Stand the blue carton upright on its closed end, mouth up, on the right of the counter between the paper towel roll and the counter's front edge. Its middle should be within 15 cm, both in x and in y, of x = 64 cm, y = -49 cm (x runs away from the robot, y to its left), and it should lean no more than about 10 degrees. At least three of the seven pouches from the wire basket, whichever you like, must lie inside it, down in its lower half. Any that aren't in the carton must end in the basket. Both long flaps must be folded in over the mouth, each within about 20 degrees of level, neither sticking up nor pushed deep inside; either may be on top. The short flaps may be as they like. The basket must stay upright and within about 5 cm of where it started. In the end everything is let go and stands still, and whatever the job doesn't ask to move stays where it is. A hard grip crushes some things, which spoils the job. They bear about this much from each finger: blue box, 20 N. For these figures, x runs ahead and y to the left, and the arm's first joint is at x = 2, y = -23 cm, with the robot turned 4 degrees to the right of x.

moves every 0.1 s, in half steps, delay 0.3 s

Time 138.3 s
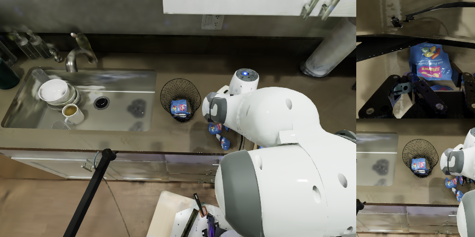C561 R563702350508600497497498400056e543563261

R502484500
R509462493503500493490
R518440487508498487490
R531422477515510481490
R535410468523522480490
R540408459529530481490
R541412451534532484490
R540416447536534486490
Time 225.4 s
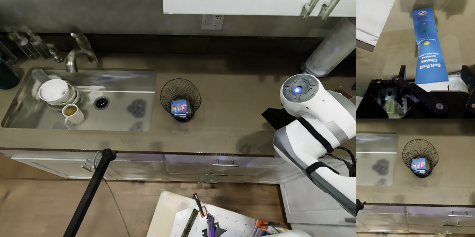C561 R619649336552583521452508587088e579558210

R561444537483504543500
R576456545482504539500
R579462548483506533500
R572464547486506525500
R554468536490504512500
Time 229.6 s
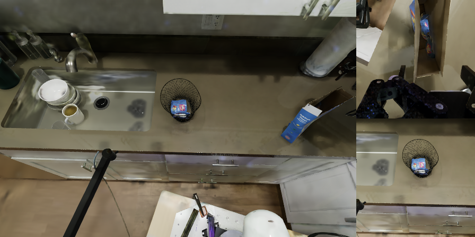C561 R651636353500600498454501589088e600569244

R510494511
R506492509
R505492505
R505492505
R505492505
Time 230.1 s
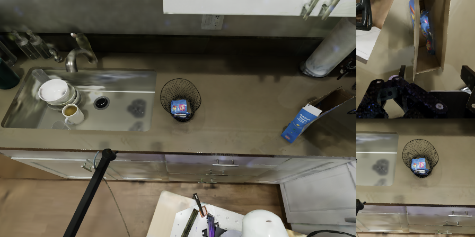C561 R653636354500600499454501589088e602571246

R505492503
R502494502
hold
hold
hold
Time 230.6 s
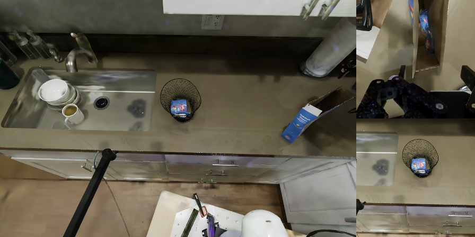C561 R654635354500600499455501589088e602571246

hold
R482508491
R464516479
R447524470
R435526462500500498500
R437530459
R439534457499504494500
R451544461499504494500
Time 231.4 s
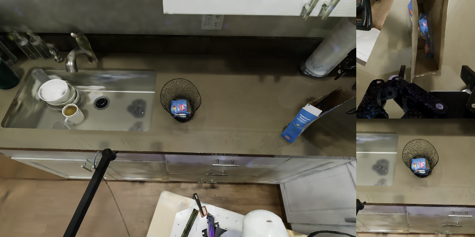C561 R649637353498600499453500588088e601569244

R464550467499506494500
R478556475499506496500
R485554482502506498500
R490548489
R493536491
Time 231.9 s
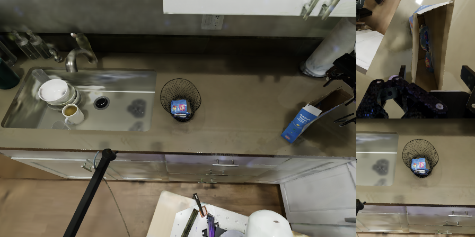C561 R642641349500600497453503588088e595565240

R495532493504504497481
R497530494504504497481
R497532494504504497483
R499534494502504498494
R501534494
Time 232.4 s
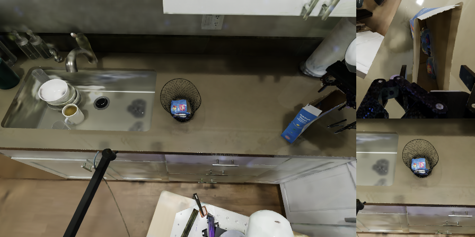C561 R641646348500600497453503588080e595564239

R501530494
R502526498504504497500
R502522498504504497500
R502520498504504497500
R502520498504504497500
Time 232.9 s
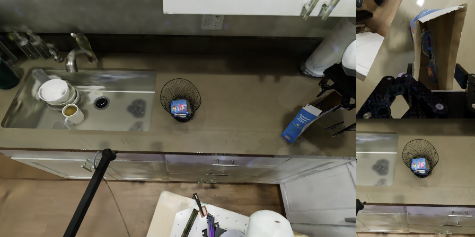C561 R640649347499600496453503588069e595564239

R502520498504504497500
R501516496
R501510496
hold
hold
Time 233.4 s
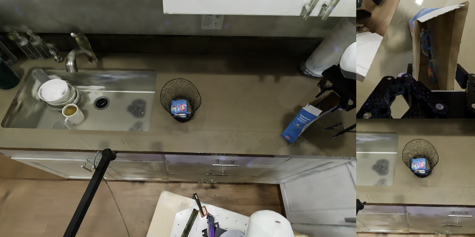C561 R641651347500600497454502589069e595564239

R498494500
R498496500
hold
hold
hold
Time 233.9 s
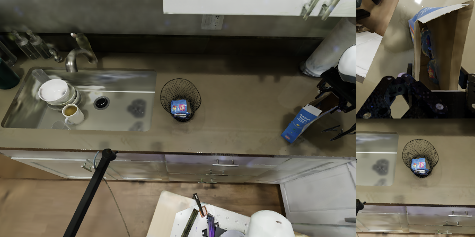C561 R640652347500600498455502589069e595564238

hold
R507498491502500502500
R512498484507500505500
R517496477514500510500
R520496471518498513500
R523498464521496519500
R524498460526496522500
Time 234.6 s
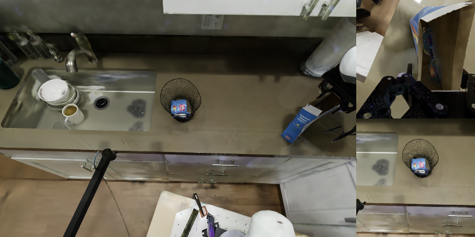C561 R642651346501600499456501590069e595564237

R524502460528494524500
R523502464532494525500
R519506467533494527500
R517506469535494529500
R516508473537494531500
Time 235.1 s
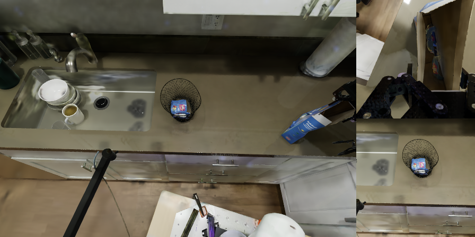C561 R650651336492599512457486589069e596564225

R513506478537494529500
R503502491530494524500
R498500498528494522500
R496498503525494518500
R496498503523494517500
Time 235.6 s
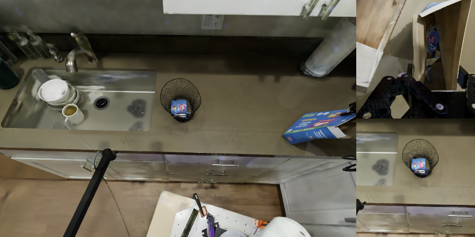C561 R656653327480594526460468586069e601568213

R496498503520496513500
R496498503518496513500
R498500502518496513500
R498500502518496513500
R500502500518496513500
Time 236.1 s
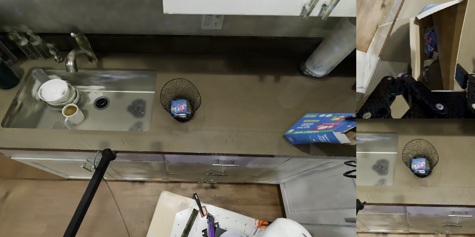C561 R658654325474591534462459583069e605572206

R500502502518496511500
R497500505516496510500
R495500509511496508500
R494498511509496507500
R494498513509496507500
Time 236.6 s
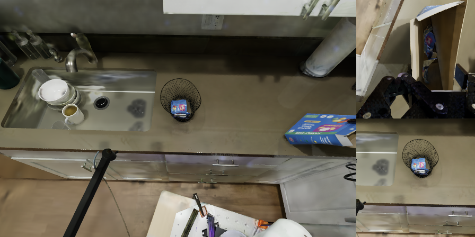C561 R659655323471588538464453581069e607575203

R494498513509496507500
R496500511507496505500
R497502509505498503500
R501502506
R501502506
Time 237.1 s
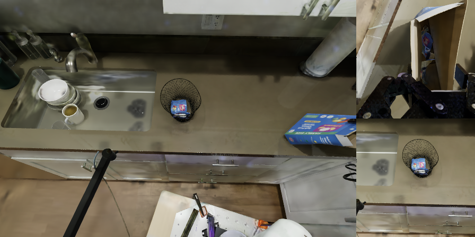C561 R658655323469586540464450579069e607576202

R501500506
R503500504
hold
R504498499
R504496497
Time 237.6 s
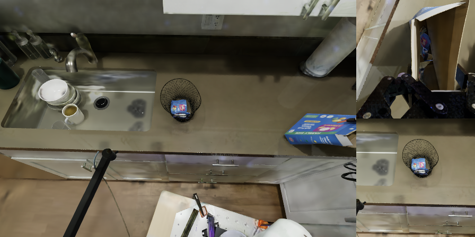C561 R657655324467585542464448577069e608577201

R504496497
R504498497
hold
hold
hold
hold
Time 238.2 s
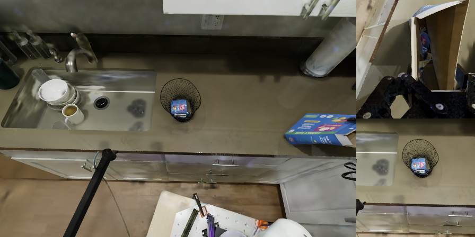C561 R658655324468585542464448577069e608576202

R491496507493500495500
R483490519486500490500
R469484535475500482500
R459478549466500475500
R454480554459502468500
R454482552454502465500
R459488545452502465500
R469494535456504466500
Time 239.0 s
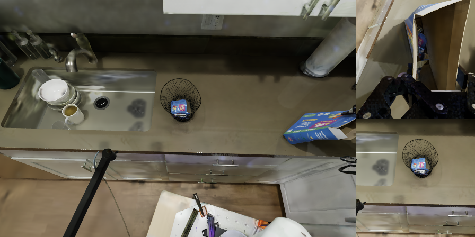C561 R652652333473590534459458581069e605572211

R488498516466504475500
R497502509472504478500
R502504502475504484500
R500506502477504485500
R500508498484504490500
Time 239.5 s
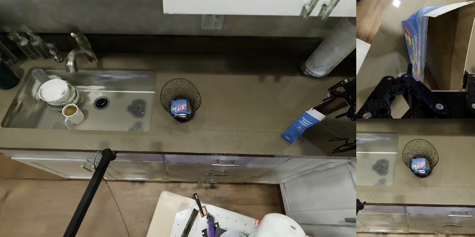C561 R643650343490599513454483587069e597564227

R500508498486504490500
R501508496487504492500
R499508496485504492500
R497508496485502492500
R496508499487502492500
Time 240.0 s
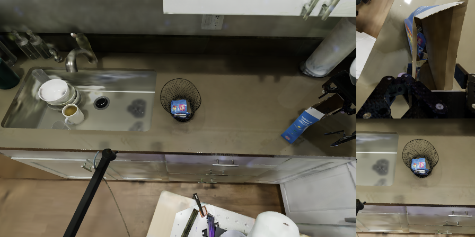C561 R642650346496600507453492588069e595563233

R498508498487502492500
R501508494489504494500
R505508491491504495500
R508506487491504497500
R508508485493504497500
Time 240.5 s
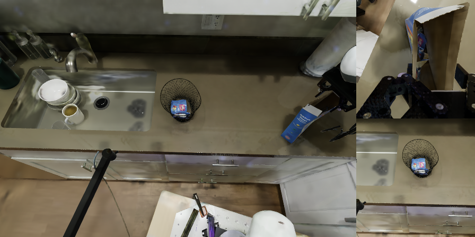C561 R640650348499600502453498588069e594564237

R508508487493502497500
R506508487493502497500
R504508489
R501506494
R500504498
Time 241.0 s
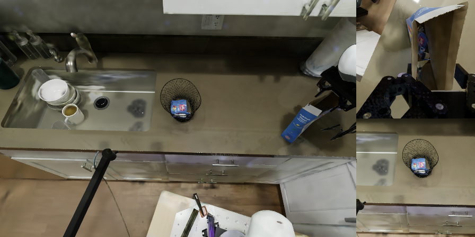C561 R640651348501600499454501589069e594564238

hold
R498502502
R498502502
hold
hold
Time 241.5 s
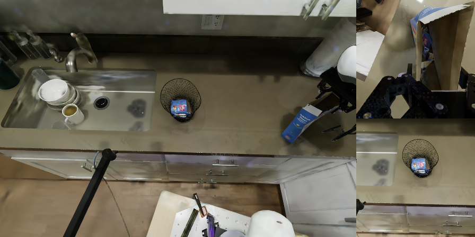C561 R641651346502600497455503589069e595564238

hold
hold
hold
hold
hold
